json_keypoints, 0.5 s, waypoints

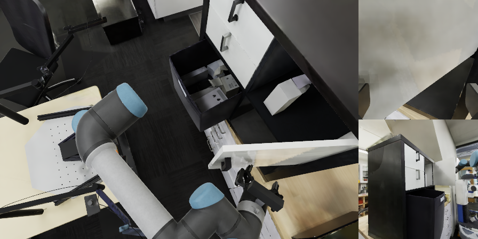R 553 -499 460, 69 43 -58, 52 -85 0, 84. Camera 275 -468 1231, 12 31 -94, 93 -38 -1
{"arm": {"points": [469.9, -550.3, 529.5, 525.8, -454.3, 460.3, 580.6, -543.3, 460.0]}}

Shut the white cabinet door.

{"arm": {"points": [492.1, -498.0, 532.8, 559.5, -409.7, 463.4, 602.9, -504.9, 463.4]}}
